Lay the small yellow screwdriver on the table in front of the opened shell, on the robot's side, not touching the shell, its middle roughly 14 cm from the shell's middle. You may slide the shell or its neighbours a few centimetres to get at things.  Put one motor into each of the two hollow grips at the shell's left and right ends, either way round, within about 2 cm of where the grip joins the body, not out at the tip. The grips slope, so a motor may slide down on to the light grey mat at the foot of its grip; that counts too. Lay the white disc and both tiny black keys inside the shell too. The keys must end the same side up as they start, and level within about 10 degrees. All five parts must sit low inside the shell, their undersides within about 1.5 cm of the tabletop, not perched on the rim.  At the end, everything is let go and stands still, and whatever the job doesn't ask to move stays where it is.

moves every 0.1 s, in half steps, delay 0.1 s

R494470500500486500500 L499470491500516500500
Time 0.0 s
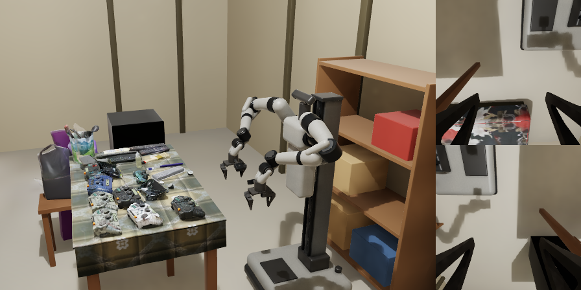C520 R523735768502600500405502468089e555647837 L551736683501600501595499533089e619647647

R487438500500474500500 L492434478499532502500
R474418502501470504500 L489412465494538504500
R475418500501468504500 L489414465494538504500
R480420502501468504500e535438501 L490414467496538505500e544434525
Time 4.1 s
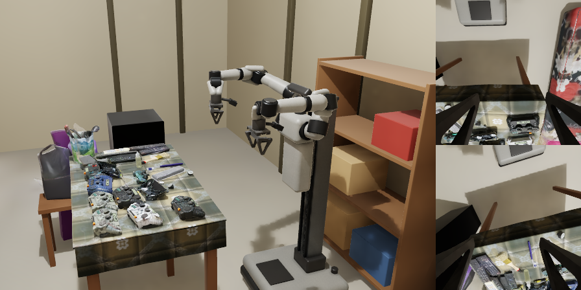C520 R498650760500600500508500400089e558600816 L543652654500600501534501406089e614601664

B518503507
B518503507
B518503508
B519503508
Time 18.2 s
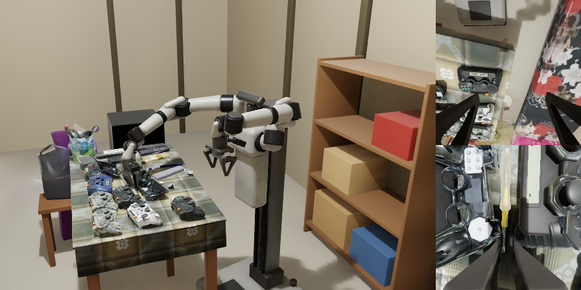C520 R409700658526590465413507451015e458624734 L503652600500600501555501417089e569601626

hold
hold
R503502499500500500485
R501502498500500500485
R502500501
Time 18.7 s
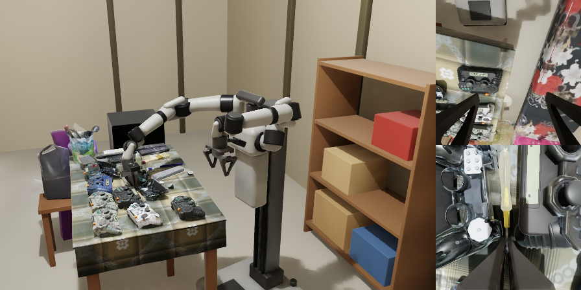C520 R409700657526590465413507452003e458624734 L503652600500600501555501417089e569601626

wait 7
R498480503
R496460507
R506426509
R512394510498502503499
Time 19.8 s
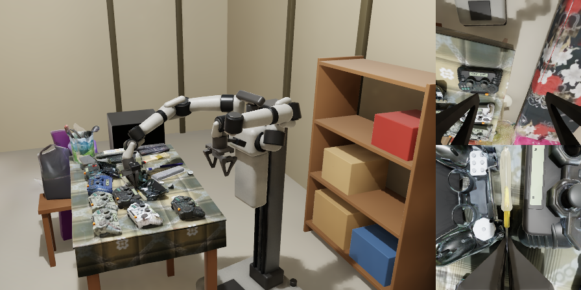C520 R410699658528590466413508451002e458623734 L503652600500600501555501417089e569601626

R532416516496502507499
R550454526497502505499
R556480532
R553486532499504504499
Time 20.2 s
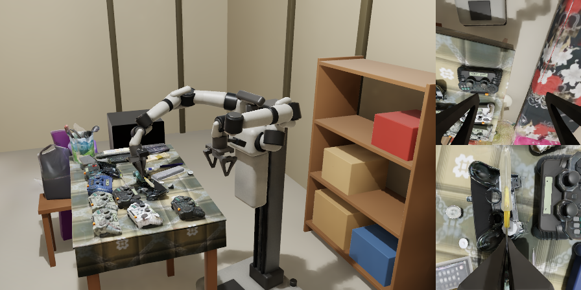C520 R420685662526590465413506450002e464612744 L503652600500600501555501417089e569601626

R554480528497504505499
R557480526497502505499e528480556
R555486529497504505499e529484555
R554488531497504505499
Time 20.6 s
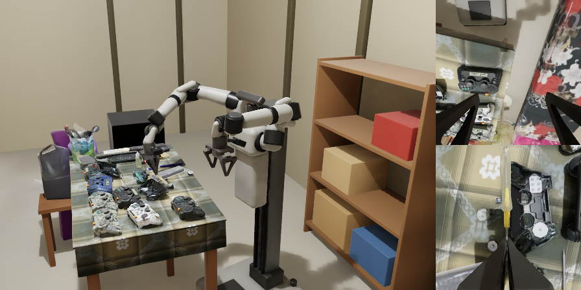C520 R432684667525590465413505451002e469608753 L503652600500600501555501417089e569601626

R554484528497504505499
R555492526
R549498524
R537502520
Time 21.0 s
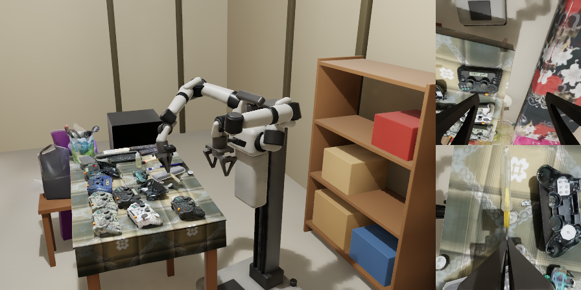C520 R445685673523590463412503452002e475605762 L503652600500600501555501417089e569601626

R526498515497502505499
R513494506
R503502502
R500510500
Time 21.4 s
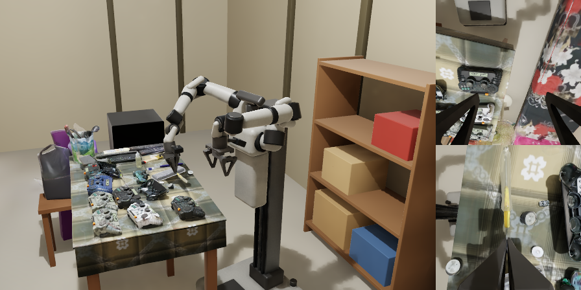C520 R452687676522590463412501452002e479604766 L503652600500600501555501417089e569601626

R503514502
R502512501
R497508501
R498506499499502502499
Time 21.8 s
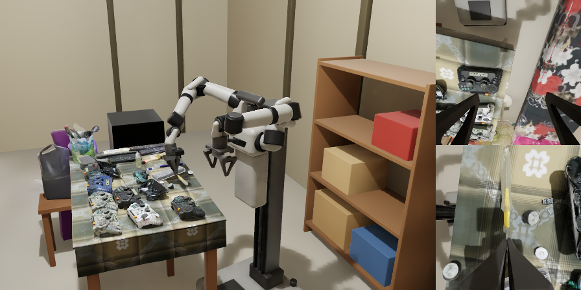C520 R453689677521590463412501453002e479605766 L503652600500600501555501417089e569601626

R498504499
R500504500
R498506499
R498504499
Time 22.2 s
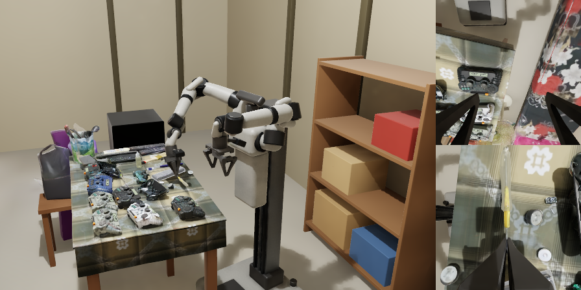C520 R453692678520590462411501454002e478605766 L503652600500600501555501417089e569601626

R497498498
R495496497
R495494497
R495494497
R495494497
R496494495
R497496498
R497496501
R498498499
R498510499
R498520499
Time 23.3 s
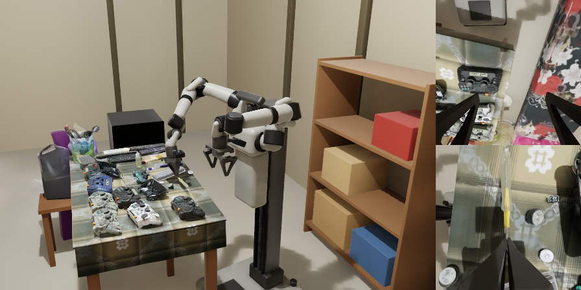C520 R453693678520590462411501454002e478606766 L503652600500600501555501417089e569601626

R500522500
R500518500
R499514502
R499512502
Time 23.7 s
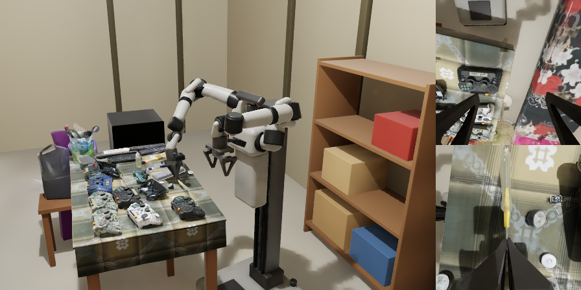C520 R453696677520590462411500454002e476607765 L503652600500600501555501417089e569601626

R499514502
R499514502
R499514502
R499514502
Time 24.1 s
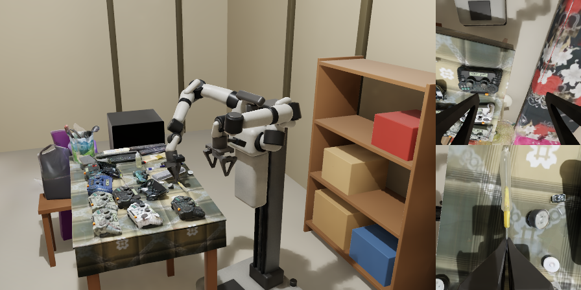C520 R453698677520590462411500454002e475608765 L503652600500600501555501417089e569601626

R498510503
R498504503
hold
hold
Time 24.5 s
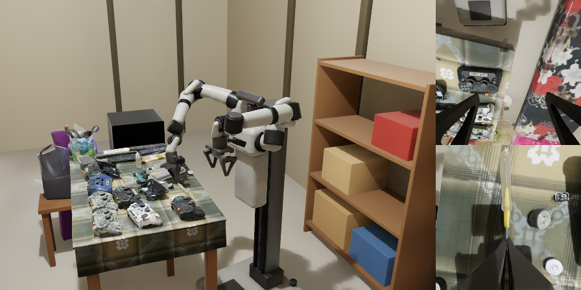C520 R453699677520590462411500454002e474608764 L503652600500600501555501417089e569601626

hold
R499500502502500501514
R499500502502500501513
R502500501500500500509
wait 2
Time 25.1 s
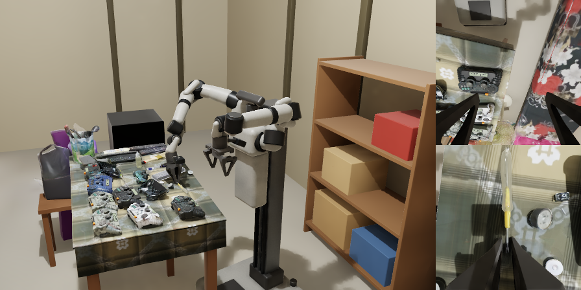C520 R453700677520590462411500454013e475608765 L503652600500600501555501417089e569601626

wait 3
R500478500
R500458500
R500452500501486506500
R502456497502472508500
R502460494501464510500
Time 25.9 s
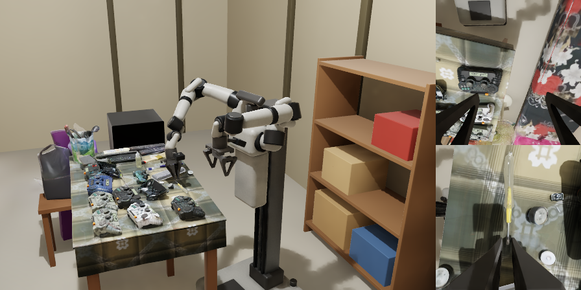C520 R453695678520591465414499448013e477606766 L503652600500600501555501417089e569601626

R500464493501464510500
R494468491502464511500
R493470488502464511500
R497472483501462510500
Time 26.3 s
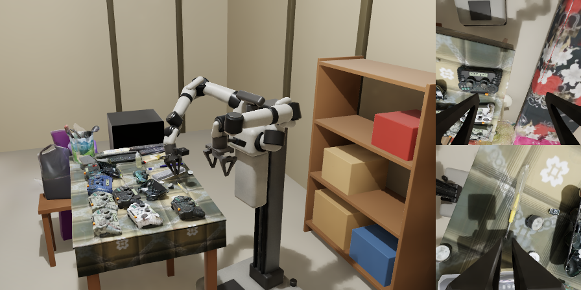C520 R453689677522593472431494428013e478604765 L503652600500600501555501417089e569601626

R495476482501462510500
R493482481502464511500
R493486478503464509500
R494490477503464509500
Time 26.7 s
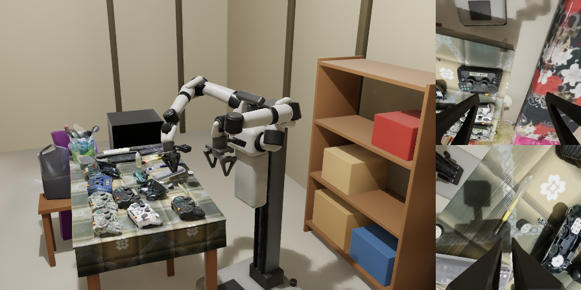C520 R451684674521595478453490412013e477604761 L503652600500600501555501417089e569601626

R490492475503464509500
R493496471503462509500e471516471
R491498470503462509500e468518469
R493504471503464507500
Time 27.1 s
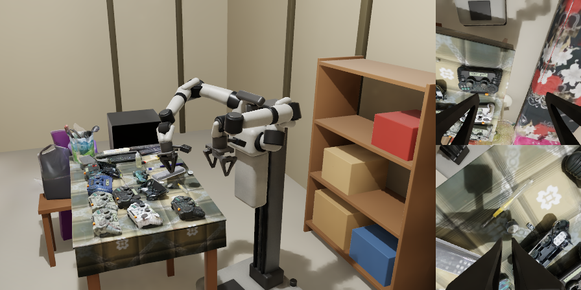C520 R449683669518597484475489404013e473605756 L503652600500600501555501417089e569601626

R490502472505464508500
R489500469503464509500
R491498466502464511500
R493504474503464509500
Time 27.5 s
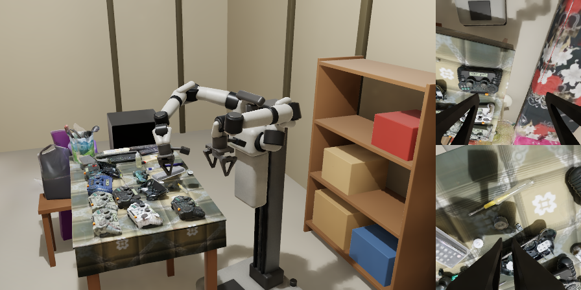C520 R447683663514598490502490401013e467608749 L503652600500600501555501417089e569601626

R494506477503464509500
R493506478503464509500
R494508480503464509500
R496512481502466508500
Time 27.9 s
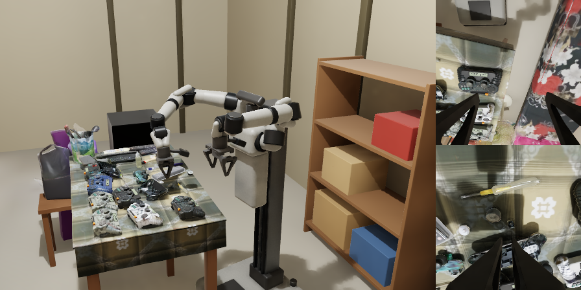C520 R444684658508600496532494405013e464611741 L503652600500600501555501417089e569601626

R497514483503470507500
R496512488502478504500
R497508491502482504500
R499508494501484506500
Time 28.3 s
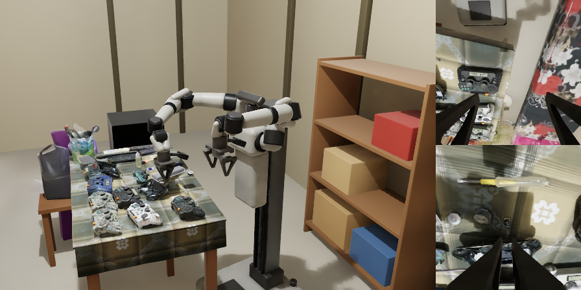C520 R444687655504600499550497413013e461615736 L503652600500600501555501417089e569601626

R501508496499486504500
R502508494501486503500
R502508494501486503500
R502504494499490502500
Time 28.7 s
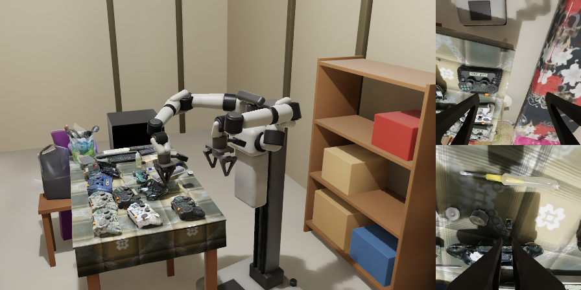C520 R443689655500600501558500419013e461616734 L503652600500600501555501417089e569601626

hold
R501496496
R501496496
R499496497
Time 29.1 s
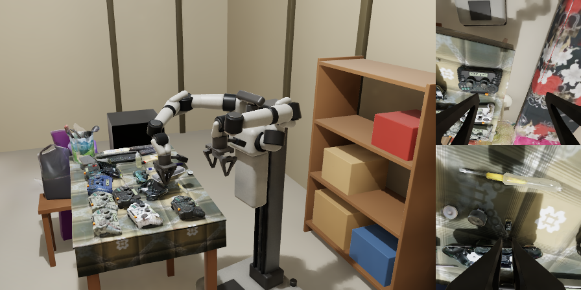C520 R443690655500600500560501420013e460617733 L503652600500600501555501417089e569601626

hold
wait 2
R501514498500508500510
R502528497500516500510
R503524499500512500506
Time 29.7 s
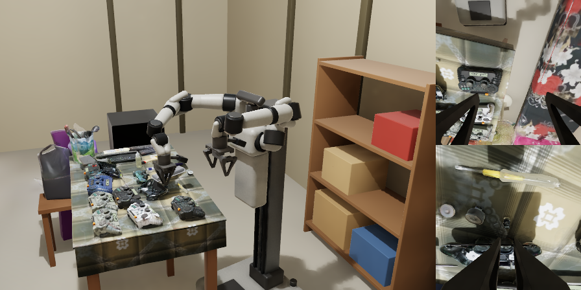C520 R443691653499600499558499418019e460617733 L503652600500600501555501417089e569601626

R506524506
R503522502
R503524502
R502516504
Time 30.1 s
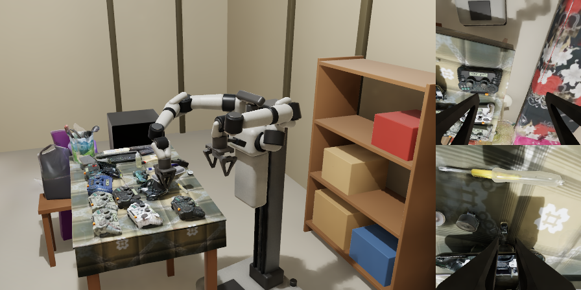C520 R443695653499600499555499417022e460619733 L503652600500600501555501417089e569601626

R502512504
R502512501
R503514502
R505516503
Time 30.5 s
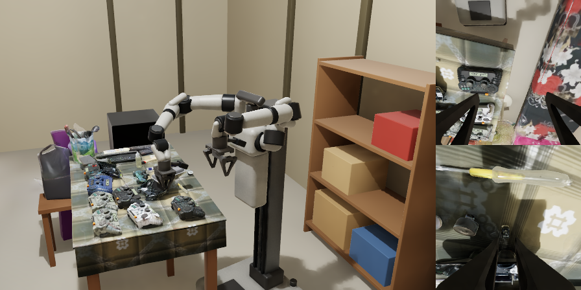C520 R443697653499600499555499416023e459619733 L503652600500600501555501417089e569601626

R503514502
R503514502
R503510502
R503506502
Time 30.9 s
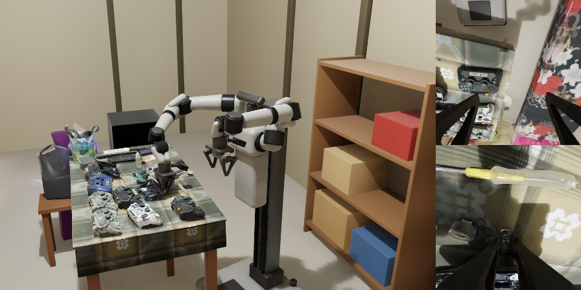C520 R443699654500600499555499416023e459621733 L503652600500600501555501417089e569601626

R503504502
R503502502
R503502502
R503504502
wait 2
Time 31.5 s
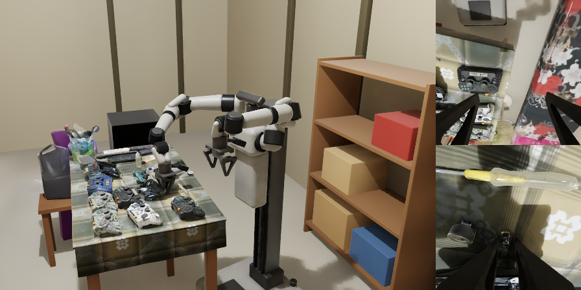C520 R443700654500600499555499416023e459621733 L503652600500600501555501417089e569601626

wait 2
R500498500500500500495
R500498500500500500495
R500498500500500500491
R500498500500500500492
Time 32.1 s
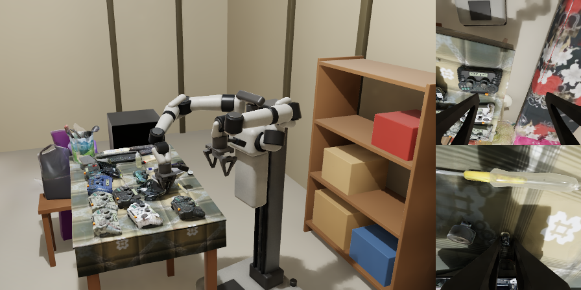C520 R443700654500600499555500416016e459621733 L503652600500600501555501417089e569601626

R500498500500500500493
R500498500500500500495
R500498500500500500495
R500498500500500500495
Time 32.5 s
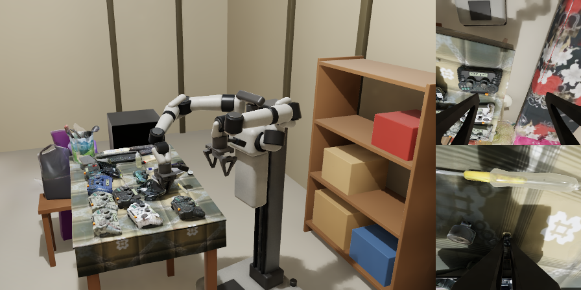C520 R443700654500600499555500416008e459621733 L503652600500600501555501417089e569601626

R500498500500500500495
R500500500500500500506
hold
hold
hold
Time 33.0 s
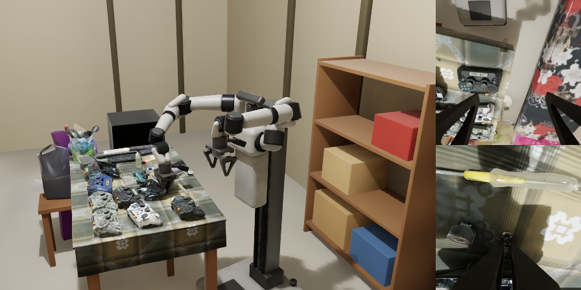C520 R443700654500600499555500416008e459621733 L503652600500600501555501417089e569601626

R500476500
R500456500
R498448499502516501500
R494452501502530501500
